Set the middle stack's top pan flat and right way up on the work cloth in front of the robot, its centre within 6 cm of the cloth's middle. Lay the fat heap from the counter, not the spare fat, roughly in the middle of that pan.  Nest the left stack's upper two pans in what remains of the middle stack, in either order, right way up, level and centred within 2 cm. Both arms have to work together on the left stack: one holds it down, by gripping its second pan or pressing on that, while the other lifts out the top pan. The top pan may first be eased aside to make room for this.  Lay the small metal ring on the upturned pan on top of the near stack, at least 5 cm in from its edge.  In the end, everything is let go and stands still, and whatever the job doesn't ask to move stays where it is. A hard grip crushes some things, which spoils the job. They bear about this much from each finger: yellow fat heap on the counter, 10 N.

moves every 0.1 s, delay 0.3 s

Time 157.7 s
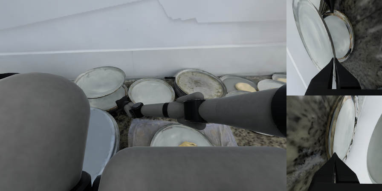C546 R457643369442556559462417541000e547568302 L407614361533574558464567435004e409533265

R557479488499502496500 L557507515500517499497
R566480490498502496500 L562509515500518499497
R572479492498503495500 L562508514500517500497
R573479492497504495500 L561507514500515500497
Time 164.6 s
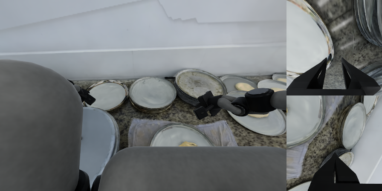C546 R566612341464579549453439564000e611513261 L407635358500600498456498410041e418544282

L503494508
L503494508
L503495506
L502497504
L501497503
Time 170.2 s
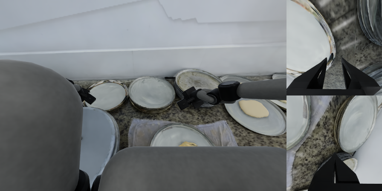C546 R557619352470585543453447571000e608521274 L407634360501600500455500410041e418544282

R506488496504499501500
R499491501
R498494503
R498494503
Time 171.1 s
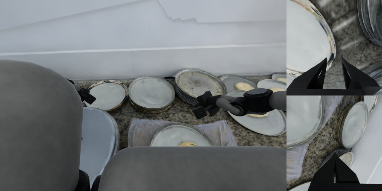C546 R565613341464579549453439564000e612514261 L407634360501600500455500410041e418544282

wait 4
L501504500
L500509500
L501518501
L501527499
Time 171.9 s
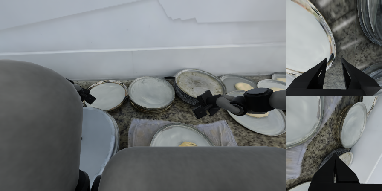C546 R565612341464579549453439564000e612514261 L407634360500600500455500411041e418545283

L503528496
L504523497
L503515500
L502512500
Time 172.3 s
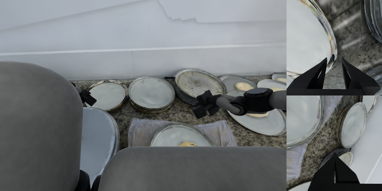C546 R565612341464579549453439564000e612514261 L406642360500600501455501411041e420548285

L502508500
L502507498
L502505498499500500467
L501503499499500500467
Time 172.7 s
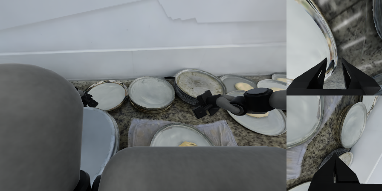C546 R565612341464579549453439564000e612514261 L407645361500600501455501411041e422552286

L501501499499500500480
hold
hold
hold
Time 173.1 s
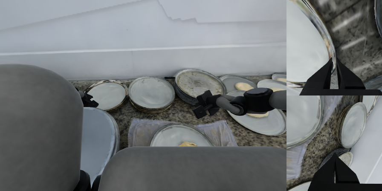C546 R565612341464579549453439564000e612514261 L407646361500600501455501411012e422553286

L500501499500499500504
hold
hold
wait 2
L500500500500500500490
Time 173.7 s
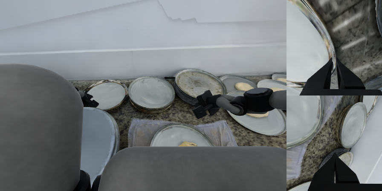C546 R565612341464579549453439564000e612514261 L407646361500600501455501410012e422553286

hold
hold
hold
hold
L500498499
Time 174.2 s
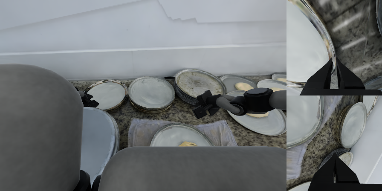C546 R565612341464579549453439564000e612514261 L407646361500600501456501410012e422552286

L500496499501500499490
L501491499504500498490
L496487497506500498490
L492485494510500496491
L492486491512500495491
L489491485514499494492
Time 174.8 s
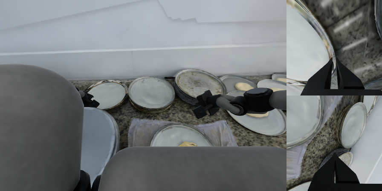C546 R565612341464579549453439564000e612514261 L409644360504600505455506411010e419550283

L488495483516499493493
L488500484513500494494
L490503487509500496495
L497502494506500497495
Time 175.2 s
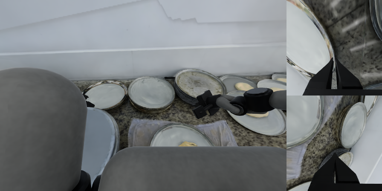C546 R565612341464579549453439564000e612514261 L407641357514595526457530415006e414545275

L499503496503501499496
L500502498501501500514
L500501499500501500511
L502504502499500500508
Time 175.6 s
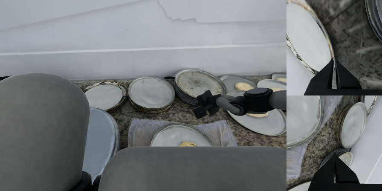C546 R565612341464579549453439564000e612514261 L404641354518592536460540418005e411544271

L503507504
L501505503
L501502501
L500500500500501500485
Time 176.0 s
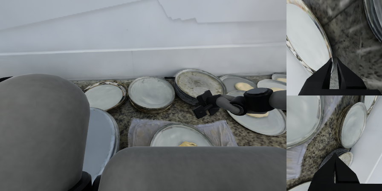C546 R565612341464579549453439564000e612514261 L404643354518592536459540418015e411545271

L499500501500501500485
L499500500500500500495
L500501499500500501495
L500500500500500500495
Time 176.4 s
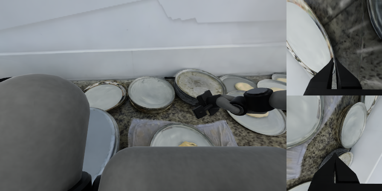C546 R565612341464579549453439564000e612514261 L405643355518592536459540418006e412546271

hold
hold
hold
hold
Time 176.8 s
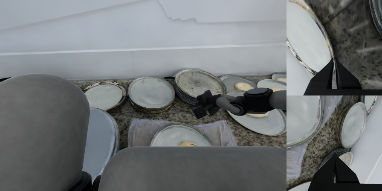C546 R565612341464579549453439564000e612514261 L404643355518591536459541418006e412546271

L500497499501500500495
L500493499502500499495
L501486499505500497495
L501479499508500496496
L500470502510501495496
L499465506512500495497
L503458514512501494497
L507450522512503494497
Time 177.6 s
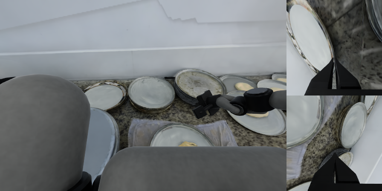C546 R565612341464579549453439564000e612514261 L405639354522588543461548422004e410543269

L512443532513505494497
L517438541515506493497
L529444542514510494497
L500500500500500500497
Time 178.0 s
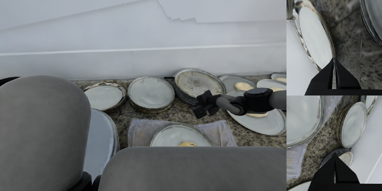C546 R565612341464579549453439564000e612514261 L405634353526584547462554425004e409540267

L500500500500500500497 B500500500
L493500500
L498493503
L498490508503500499497
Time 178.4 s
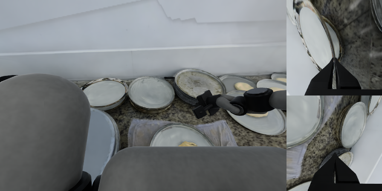C546 R565612341464579549453439564000e612514261 L408631356529583548460556428004e410539268

L500490508503500499497
L500489508503500499497
L500489508503500499497
L500489508503500499497
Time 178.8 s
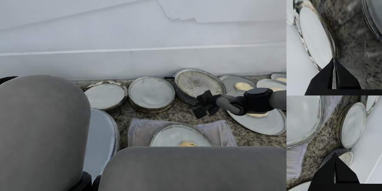C546 R565612341464579549453439564000e612514261 L407632354530584546458555428004e410540268

L500490507503500499497
L501491507503499500497
L501491507
L499493505
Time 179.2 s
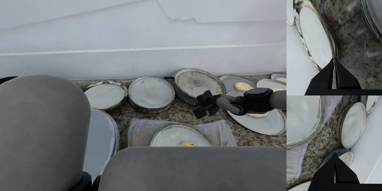C546 R565612341464579549453439564000e612514261 L407632354530583546458555428004e410540268

hold
hold
hold
L500499501
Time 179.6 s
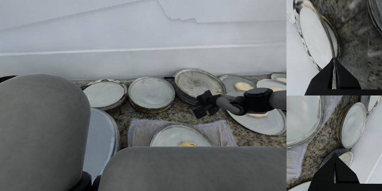C546 R565612341464579549453439564000e612514261 L407630356530582548459557429004e410539268

L499498503
L497494507500499500497
L496491511501498501497
L495485513503497501497
L494486510502498501497
L497484504502499499497
L499479503504500497497
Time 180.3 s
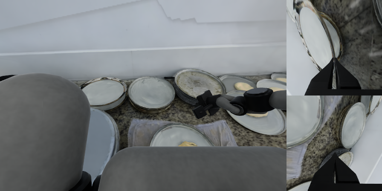C546 R565612341464579549453439564000e612514261 L406625360529581552461559430004e410538268

L499476503506501497497
L500477503506501497497
L501483501504500498497
L500489501503500499497
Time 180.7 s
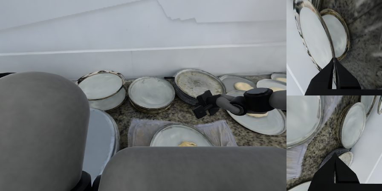C546 R565612341464579549453439564000e612514261 L405616362531576557463565434004e409535267

L499498499
L499505497
L499506496
L499506496
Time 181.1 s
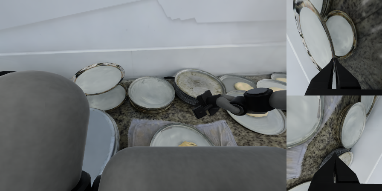C546 R565612341464579549453439564000e612514261 L406610364534572561464570438004e409532266

L499506497
L500505497
L500503498
hold
hold
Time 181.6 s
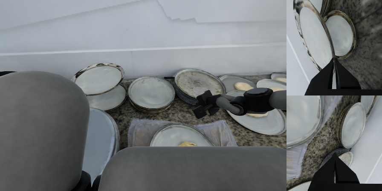C546 R565612341464579549453439564000e612514261 L406611363534572561464569437004e409532265

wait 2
L505501501499502500497
L510502502499503500497
L521504504499507500497
L532505508500510500497
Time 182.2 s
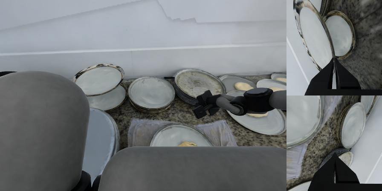C546 R565612341464579549453439564000e612514261 L406611363533572560464569437004e409533266

L546507510499513499497
L551507511499514499497
L551506512500515500497
L551506512500515500497
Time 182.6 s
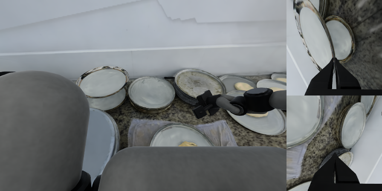C546 R565612341464579549453439564000e612514261 L415615364539574554456567440004e410536268

L553505511499513500497
L554504511499511500497
L556501510500510500497
L557502509500508500497
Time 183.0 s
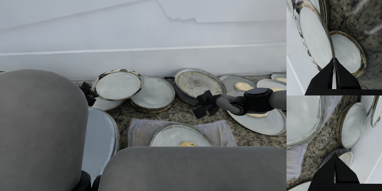C546 R565612341464579549453439564000e612514261 L434619367548576545445565448004e412541273

L558502508499507500497
L558501508499507501497
L554502508499507501497
L550503508499506501497
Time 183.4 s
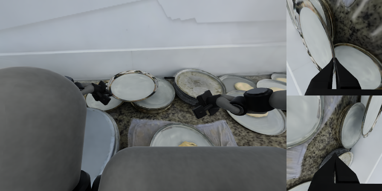C546 R565612341464579549453439564000e612514261 L455621370552576538439564454004e415546278

L536511505498504504497
L525516503496503506497
L513519502495502508497
L505520502494501509497
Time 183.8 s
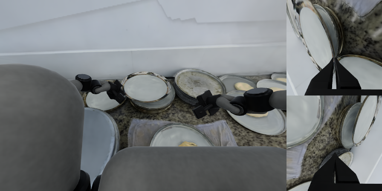C546 R565612341464579549453439564000e612514261 L474623373552579533434562457004e420550283

L501519501494500510497
L501518500493500512497
L499517499492500512497
L498517496492500511497
